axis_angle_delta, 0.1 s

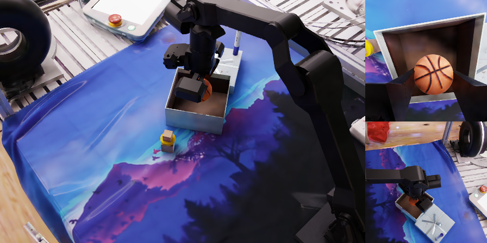R 452 -12 80, 0 0 -100, 48 -88 0, 50. Camera 46 397 711, 45 -40 -80, -64 -76 1

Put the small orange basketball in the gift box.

position: 0.0 0.0 -1.0; rotation: -0.46 0.06 -0.89 0.4; gripper: 4.8
